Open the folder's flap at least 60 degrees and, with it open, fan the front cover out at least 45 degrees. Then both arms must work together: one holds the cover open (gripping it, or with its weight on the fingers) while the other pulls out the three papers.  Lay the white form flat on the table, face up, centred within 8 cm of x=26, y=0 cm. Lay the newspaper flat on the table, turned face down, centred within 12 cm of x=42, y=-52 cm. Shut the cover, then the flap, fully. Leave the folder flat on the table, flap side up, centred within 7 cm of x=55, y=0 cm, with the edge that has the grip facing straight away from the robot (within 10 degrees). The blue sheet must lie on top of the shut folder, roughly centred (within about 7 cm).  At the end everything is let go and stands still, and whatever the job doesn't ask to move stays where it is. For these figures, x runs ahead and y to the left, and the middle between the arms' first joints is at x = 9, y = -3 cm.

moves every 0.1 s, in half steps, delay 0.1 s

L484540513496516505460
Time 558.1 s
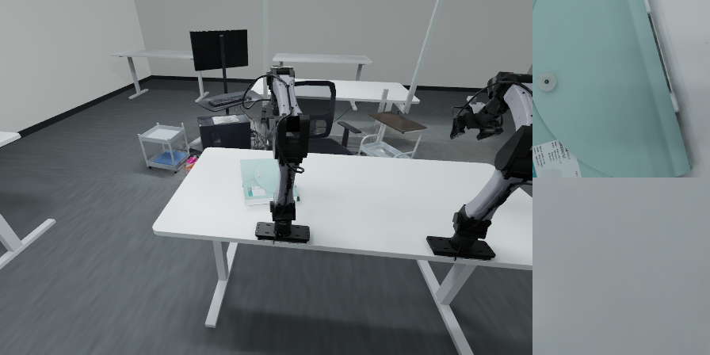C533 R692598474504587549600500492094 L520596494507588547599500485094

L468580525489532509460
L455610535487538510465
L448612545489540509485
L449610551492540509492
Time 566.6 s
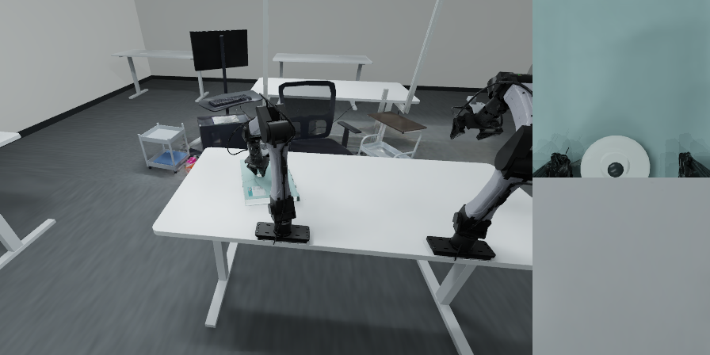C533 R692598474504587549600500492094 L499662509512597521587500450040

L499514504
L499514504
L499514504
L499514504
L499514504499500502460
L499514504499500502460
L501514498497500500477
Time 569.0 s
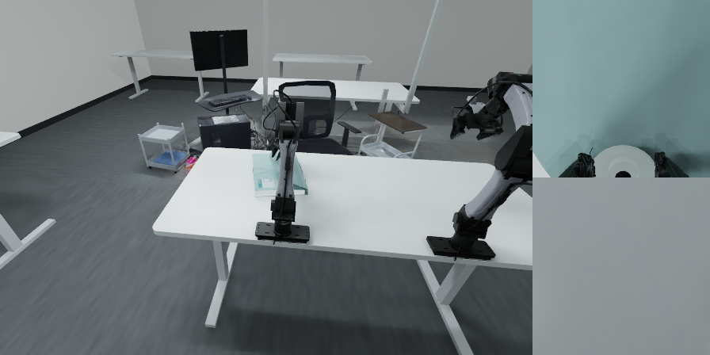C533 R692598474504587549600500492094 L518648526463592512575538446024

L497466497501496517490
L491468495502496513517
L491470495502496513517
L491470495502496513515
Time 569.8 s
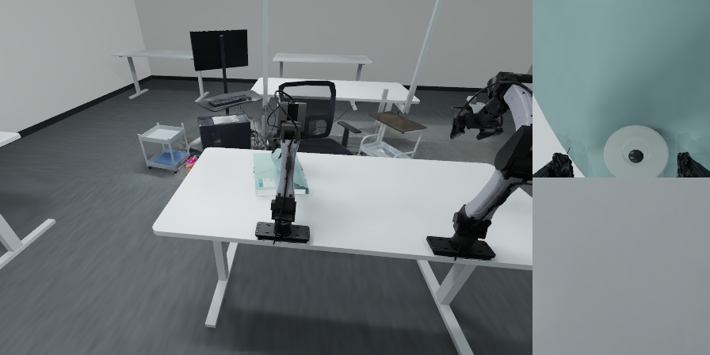C533 R692598474504587549600500492094 L518645526456589512573543447039

L557472480538470443511
L560448454564452415515
L551416446588440399510
L534412442600428383506
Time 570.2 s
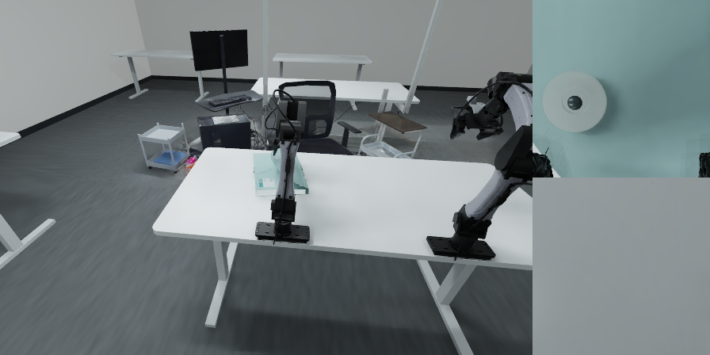C533 R692598474504587549600500492094 L523642514477595521590529469059

L518420447604422371500
L509452455594422368500
L504468461586426365500
L499486489573436381500
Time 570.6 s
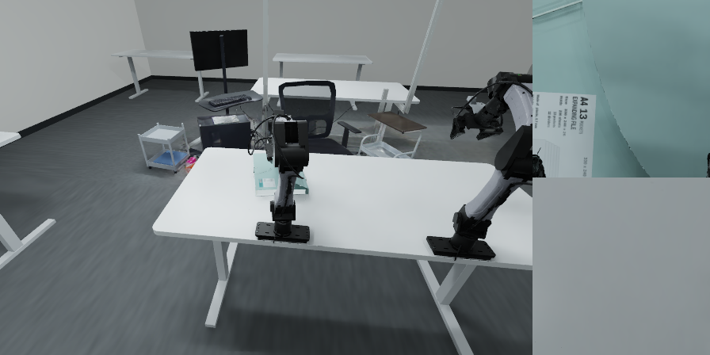C533 R692598474504587549600500492094 L518638496507583555595477521060

L493496505564442394500
L504496535553464422500
L510494550545480444500
L513468553542496470500
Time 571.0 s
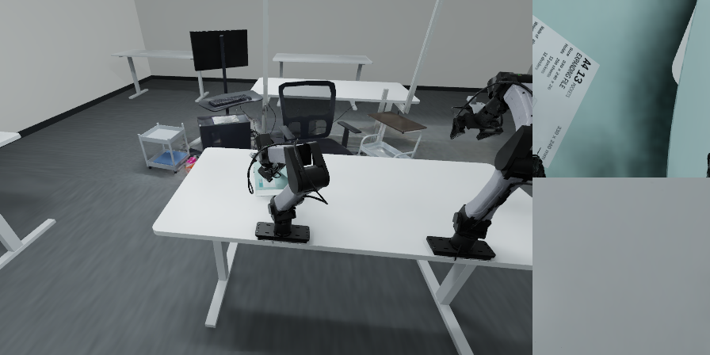C533 R692598474504587549600500492094 L515648492518568571565438544060

L509456545537502484500
L506452534535506493500
L506460526529508496500
L507466519525508498500
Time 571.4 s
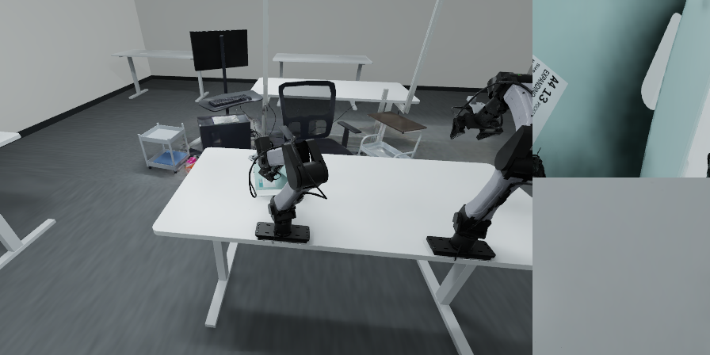C533 R692598474504587549600500492094 L516646496521562576559430541060

L505472515523508501500
L504474514520506501500
L501472514519506503500
L500474513516504503500
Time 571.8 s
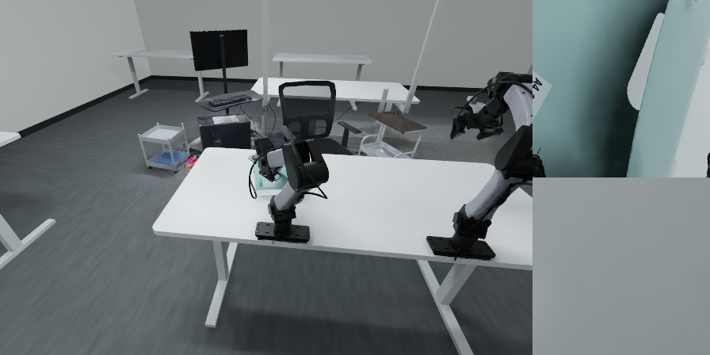C533 R692598474504587549600500492094 L517645497524558578559428536060

L499480510510502503500
L499490504506502502500
hold
hold
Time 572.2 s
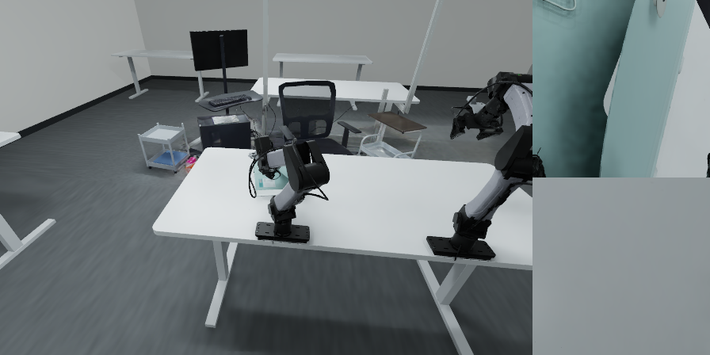C533 R692598474504587549600500492094 L516642498524554581559426532060

hold
L498504499
L498504499
hold
L500504500
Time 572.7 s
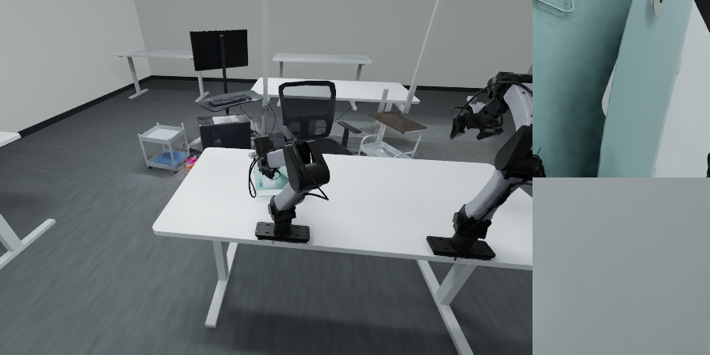C533 R692598474504587549600500492094 L516642498524554581560426531060

hold
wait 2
L507510514508504481500
L514516527521508460500
L515520544529510456500
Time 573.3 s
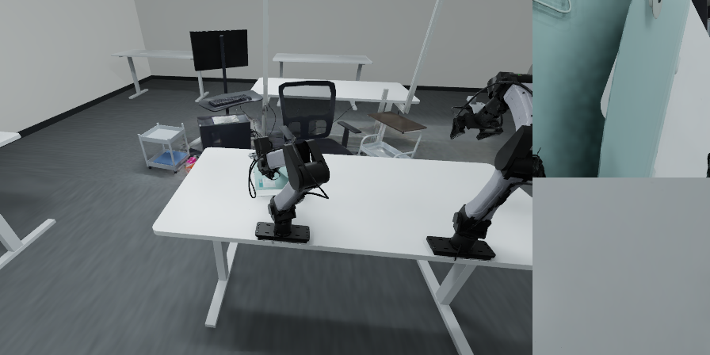C533 R692598474504587549600500492094 L516645499528551581556422529060

L513508559538510464500
L517472575548510480500
L521450583552508492500
L524434573548508499500
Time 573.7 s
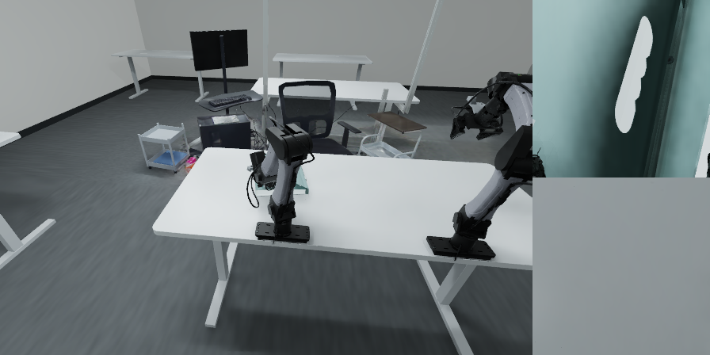C533 R692598474504587549600500492094 L518654506537539584542412522060

L532432558538508501500
L519440540529504506480
L508454531519500508480
L498472524511498512489
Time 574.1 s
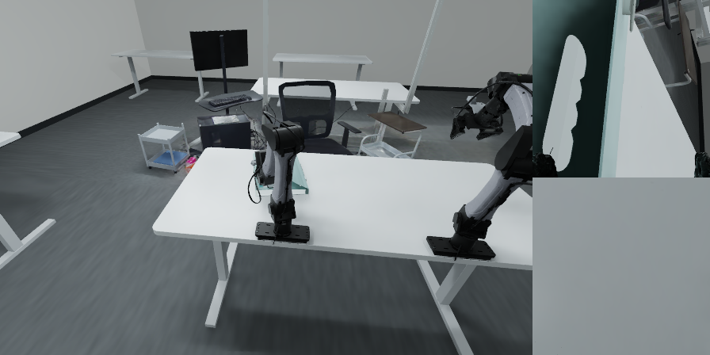C533 R692598474504587549600500492094 L523649510541528587545411508041

L497478521509498518500
L499482520506498521490
L500488516502498520490
L501490514498498514474
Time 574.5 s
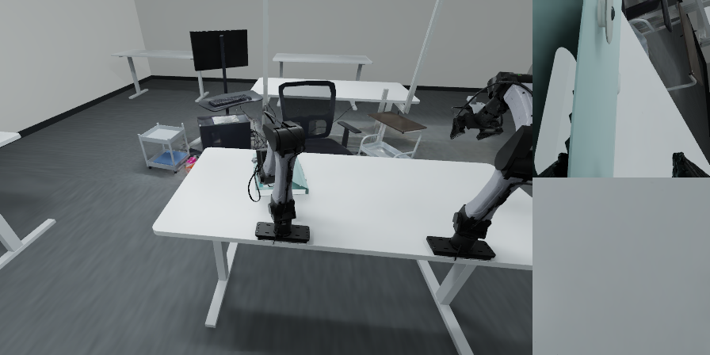C533 R692598474504587549600500492094 L523647511540529587551414505031

L502490513498498512479
L502488513499498507479
L504486514500500506489
L501488514
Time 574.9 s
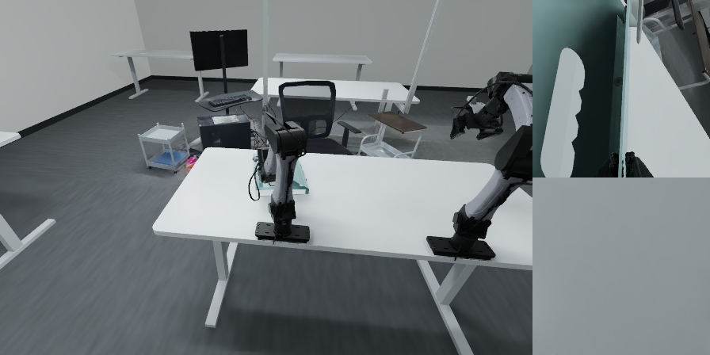C533 R692598474504587549600500492094 L523647511539531587555416505004

L498490514
L498492512
L498492512
L499494510
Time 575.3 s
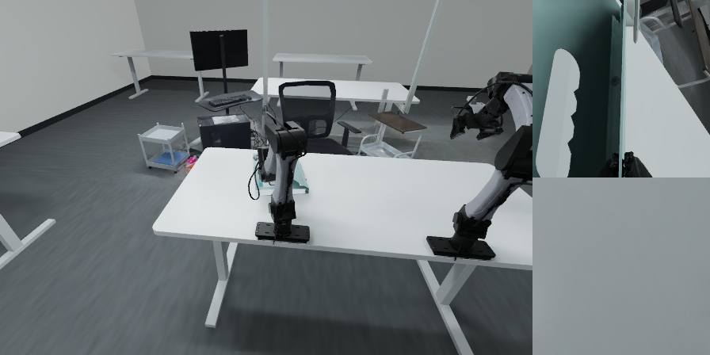C533 R692598474504587549600500492094 L524646512539531587556417504004

L499496507
L499498504
hold
hold
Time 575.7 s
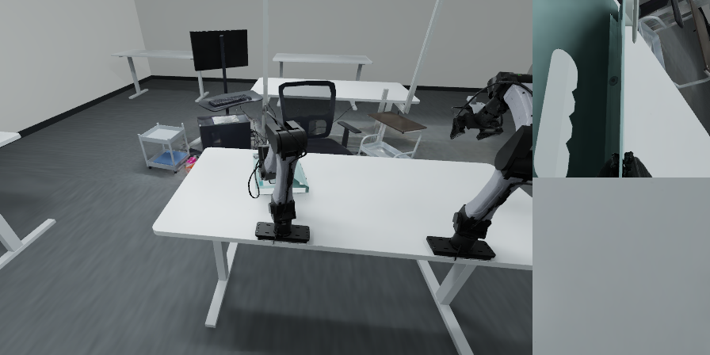C533 R692598474504587549600500492094 L524646513539531587556417505003

hold
L507488504500498503497
L515478507499498507497
L539470510500502513497
L558466512501508517497
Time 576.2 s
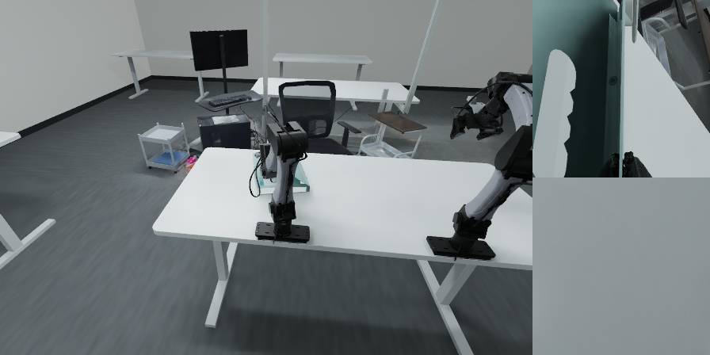C533 R692598474504587549600500492094 L526644514536534587558419507003

L589468513503518521497
L612468514505524525497
L627466514505528531497
L630464514509530536497
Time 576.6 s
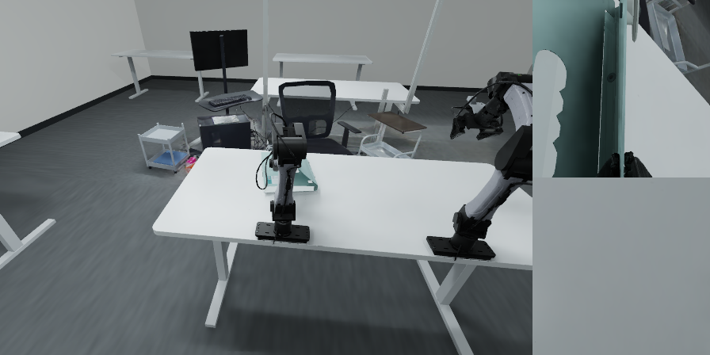C533 R692598474504587549600500492094 L543641515541540582568426502004

L632460512512528539497
L633462511515528544497
L638464510517528548497
L644468510518528552497
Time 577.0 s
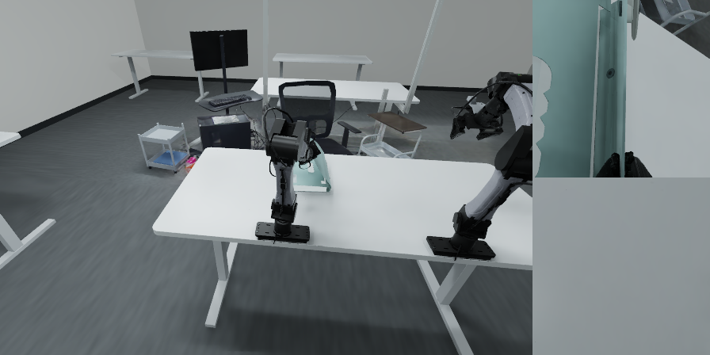C533 R692598474504587549600500492094 L567635515545547576580442488004

L648468505523528556497
L651468502526528559497
L656468496532528561497
L658468493535528564497
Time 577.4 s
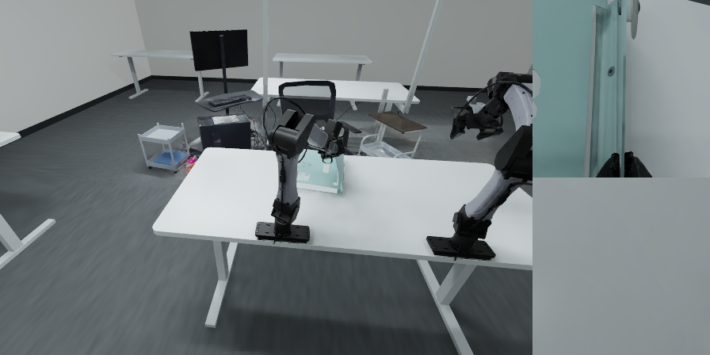C533 R692598474504587549600500492094 L597632511543556570590472467003

L663474484541528566497
L664478480545528567497
L657488473550526568497
L647494472552522568497
